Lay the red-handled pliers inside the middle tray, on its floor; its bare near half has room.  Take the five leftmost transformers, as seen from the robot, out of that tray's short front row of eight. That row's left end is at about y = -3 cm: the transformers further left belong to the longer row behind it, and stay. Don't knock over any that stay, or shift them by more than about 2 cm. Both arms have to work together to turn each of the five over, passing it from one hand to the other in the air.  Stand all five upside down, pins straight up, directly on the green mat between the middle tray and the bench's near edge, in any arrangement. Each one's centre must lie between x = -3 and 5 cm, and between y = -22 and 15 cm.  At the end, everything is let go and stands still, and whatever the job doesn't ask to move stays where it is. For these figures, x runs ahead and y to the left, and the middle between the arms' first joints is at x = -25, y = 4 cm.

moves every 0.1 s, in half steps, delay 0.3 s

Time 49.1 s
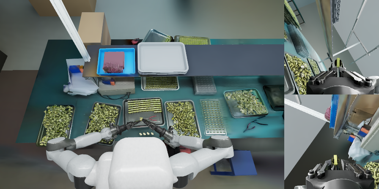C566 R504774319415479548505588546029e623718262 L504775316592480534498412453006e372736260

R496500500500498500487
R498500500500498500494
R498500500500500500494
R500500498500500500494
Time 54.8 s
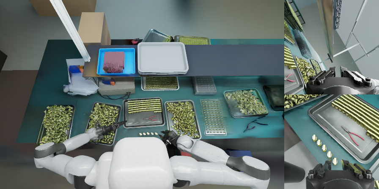C566 R542804296461587532563500578028e632682231 L476778315592479534498412453014e363727251

hold
hold
hold
hold
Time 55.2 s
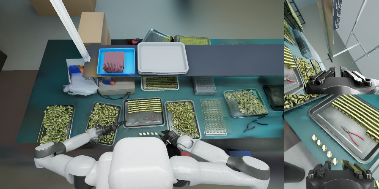C566 R542804296462587532563499578028e632682231 L476778315592479534498412453014e363727251

hold
hold
hold
hold
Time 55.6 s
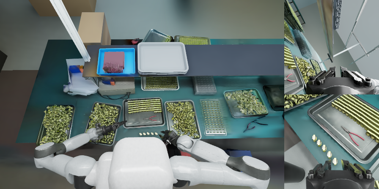C566 R542804296462587532563499578028e632682231 L476778315592479534498412453014e363727251

done
